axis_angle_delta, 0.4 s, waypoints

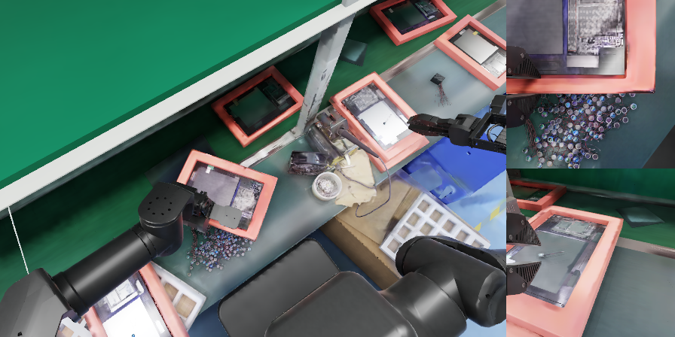R 267 -667 109, 74 18 -65, -61 -25 -76, 20. L 378 72 77, 0 0 -100, -59 81 0, 19. Camera 207 20 924, 26 -18 -95, -56 -83 0

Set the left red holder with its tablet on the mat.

right position: 0.0 0.0 0.0; gripper: 2.0
left position: -4.2 -4.8 0.1; rotation: 0.00 -0.01 -1.00 25.9; gripper: 0.0
